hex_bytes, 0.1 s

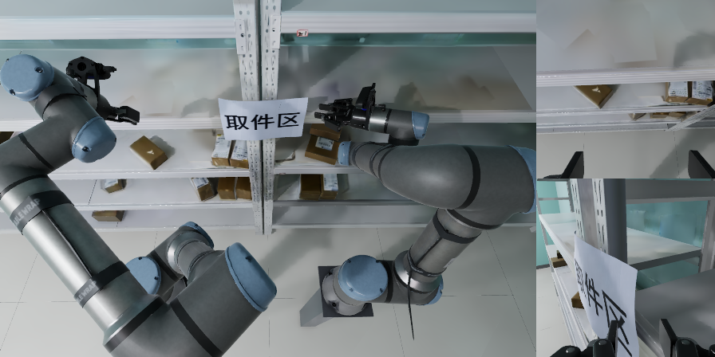R 180 731 689, -86 26 43, 45 2 89, 39. L -396 608 532, 0 88 47, 100 1 -1, 88. Camera 1143, 1 86 50, 100 -1 0

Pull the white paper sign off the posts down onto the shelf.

7FF80680F8108057F88B5800800800800800800000
